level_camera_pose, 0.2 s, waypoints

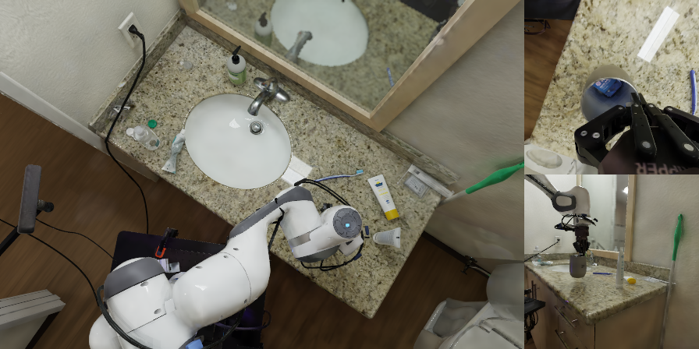R 191 1112 56, 0 100 5, 11 -4 99, 4. Camera 1241, 0 98 19, 100 0 0
R548778264500600505511496599004

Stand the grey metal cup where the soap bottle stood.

R547780264501600505513495599000
